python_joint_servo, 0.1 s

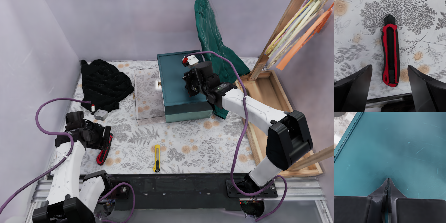R joints 32 95 73 -9 0 0, 412 -51 183, 73 44 -52, 53 -85 2, 0. L joints 16 52 35 -47 13 26, 188 337 79, 48 -9 -87, -22 -98 -2, 56. Camera -129 21 853, 52 2 -85, -1 -100 -3
right.servo_j([0.555, 1.663, 1.267, -0.155, 0.005, -0.004])
right.gripper.move(0.000)
left.servo_j([0.274, 0.909, 0.614, -0.818, 0.221, 0.455])
left.gripper.move(0.056)

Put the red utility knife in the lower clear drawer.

right.servo_j([0.559, 1.682, 1.252, -0.220, 0.005, -0.001])
left.servo_j([0.278, 0.944, 0.587, -0.820, 0.195, 0.442])
